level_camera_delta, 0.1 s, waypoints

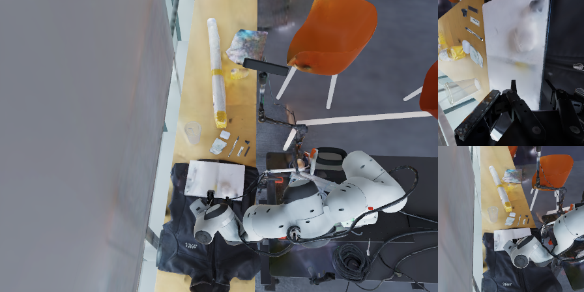R -38 1517 489, 8 70 71, -7 72 -69, 45. Camera 1590, 0 89 45, 100 0 0

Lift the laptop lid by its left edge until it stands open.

R500500501500500500500
